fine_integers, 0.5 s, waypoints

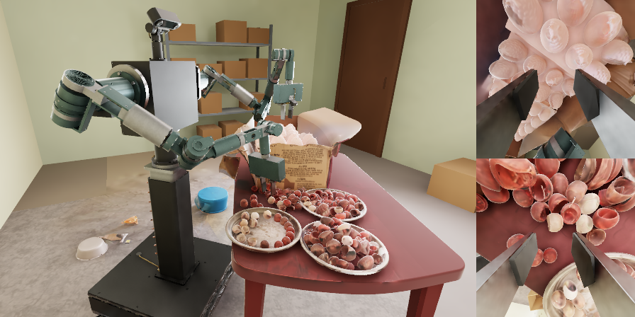R 448 59 72, 9 12 -99, 91 -40 3, 39. L 450 374 327, 0 0 -100, -58 -82 0, 40. Camera 672 -925 578, -32 88 -34, 94 34 0
44795,5852,7167,-25804,-16886,-2132,3909,45030,37380,32654,29941,-9504,-42,4017

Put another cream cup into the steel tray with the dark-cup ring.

45150,6226,2876,-25795,-16870,-2081,3771,45032,37364,32663,29939,-9506,-38,4008
